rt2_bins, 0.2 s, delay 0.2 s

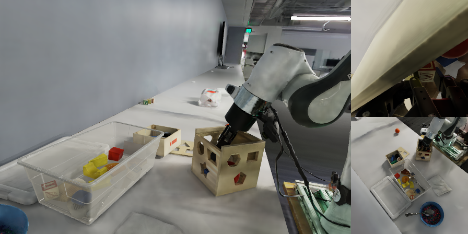R 387 -6 73, 39 -9 -92, 13 99 -5, 30. Camera 365 607 357, 23 -93 -29, -96 -26 8

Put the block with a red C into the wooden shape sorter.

0 129 128 128 128 127 128 128
